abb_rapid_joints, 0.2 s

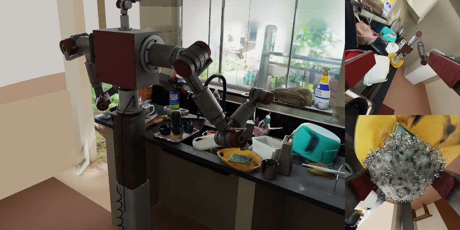R joints 112 -65 -79 -91 27 123 46, 358 -486 111, -8 11 -99, -80 -60 0, 67. L joints -101 -92 127 -110 -62 60 4, 429 -36 337, 7 -98 -17, -72 -17 67, 84. Torso joints 393. Base. Camera -1129 -1172 867, 74 58 -34, 62 -79 0
T_ROB_R: MoveAbsJ [112.3,-65.1,-79.4,-91.2,27.2,123.0,46.4], vmax, fine, tool0;
T_ROB_R: g_MoveTo 67.1;
T_ROB_L: MoveAbsJ [-100.8,-92.3,126.8,-109.8,-61.5,59.7,4.1], vmax, fine, tool0;
T_ROB_L: g_MoveTo 83.8;
Set_torso [393.5];
Set_base [0.0,0.0,0.0];

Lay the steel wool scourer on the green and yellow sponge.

T_ROB_R: MoveAbsJ [111.7,-65.2,-79.6,-90.1,27.0,121.3,46.1], vmax, fine, tool0;
T_ROB_R: g_MoveTo 56.4;
T_ROB_L: g_MoveTo 83.7;
